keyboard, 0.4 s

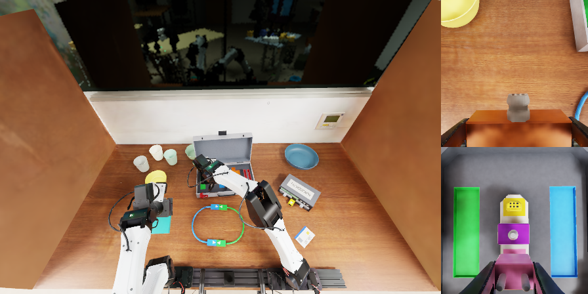R -64 794 500, -3 89 46, 100 1 6, 24. L -261 705 317, -1 82 57, 100 0 1, 64. Camera 878, -2 74 68, 100 2 0

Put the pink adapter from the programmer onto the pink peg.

R> f6 x24 L> x42
